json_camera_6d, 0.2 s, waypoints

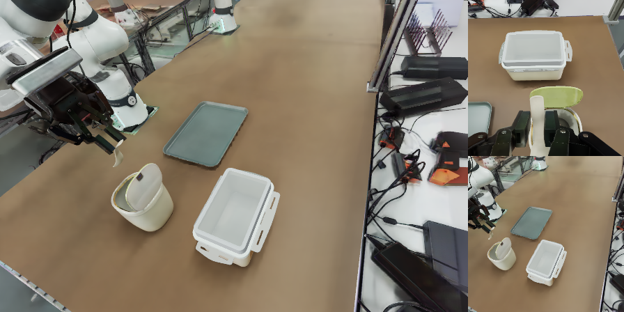R -279 -31 525, 61 67 42, -41 73 -55, 16. Camera 645, -11 -64 -76
{"arm": {"position": [-0.279, -0.031, 0.525], "rotation": [0.674, -0.165, -0.720, -0.411, 0.726, -0.551], "gripper": 0.016}}

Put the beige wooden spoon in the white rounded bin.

{"arm": {"position": [-0.268, 0.020, 0.534], "rotation": [0.674, -0.169, -0.719, -0.408, 0.726, -0.553], "gripper": 0.000}}
